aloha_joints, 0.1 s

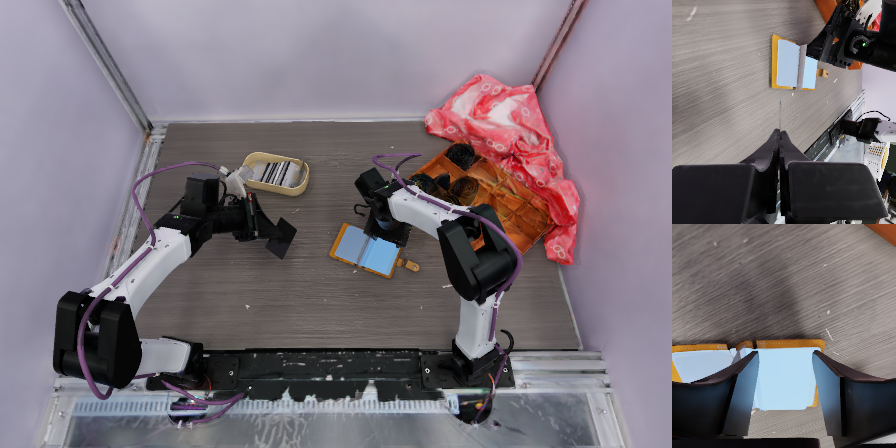R joints 30 109 73 -43 18 50, 327 -151 22, 30 -19 -94, -39 -92 6, 57. L joints -13 77 49 -18 38 -25, 285 119 148, 40 -73 -56, -24 -67 70, 1. Camera -158 -29 966, 49 1 -87, -1 -100 -2
[-0.229, 1.344, 0.855, -0.307, 0.664, -0.443, 0.01, 0.516, 1.907, 1.267, -0.752, 0.319, 0.881, 0.64]

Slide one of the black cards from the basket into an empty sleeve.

[-0.229, 1.344, 0.855, -0.307, 0.664, -0.443, 0.00, 0.536, 1.928, 1.285, -0.708, 0.299, 0.876, 0.60]
